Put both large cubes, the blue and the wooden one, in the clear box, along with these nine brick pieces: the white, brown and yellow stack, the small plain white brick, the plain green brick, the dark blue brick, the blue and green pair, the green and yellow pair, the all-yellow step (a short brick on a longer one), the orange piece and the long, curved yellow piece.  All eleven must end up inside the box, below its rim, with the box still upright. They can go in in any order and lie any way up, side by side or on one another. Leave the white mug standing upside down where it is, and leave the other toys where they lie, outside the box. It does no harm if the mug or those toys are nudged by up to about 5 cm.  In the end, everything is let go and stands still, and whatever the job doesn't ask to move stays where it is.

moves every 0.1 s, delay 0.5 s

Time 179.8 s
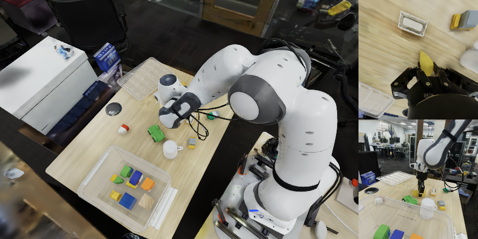C560 R488735379500600501490501401043e552589322

R490455419495509500490
R488462416495509500490
R487468415494510500490
R486472415494510500490
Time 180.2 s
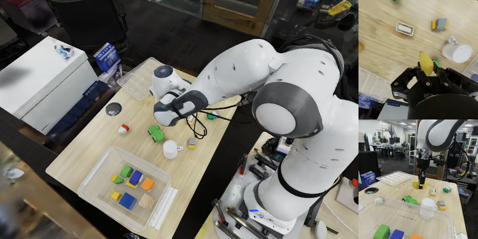C560 R485714369499600501485501401043e559579309

R485478415494511501490
R484482414495511501490
R483488413495510501490
R483492413494510500490
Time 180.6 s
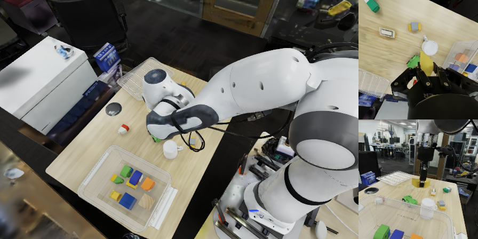C560 R480700346499600498477498403043e566572294

R480499414494509501490
R476505415494509501490
R471524425495508501490
R465542433495507502490
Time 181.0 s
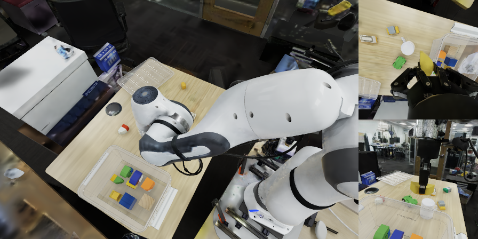C560 R473694321497600495467495406043e570570283

R470560451495505501490
R475572466495503500490
R481566479495502499490
R484556486495501499490
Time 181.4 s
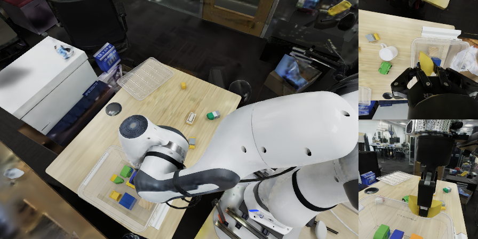C560 R468694296496600493458492409043e571570279

R485540491496501500490
R485527494497501500490
R489515495
R494508496
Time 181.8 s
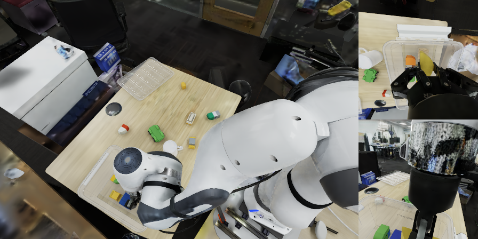C560 R463708281494600493454491411043e561572283

R494504497498500501514
R494503497499500501513
R495503497499500501513
R495503497499500500508
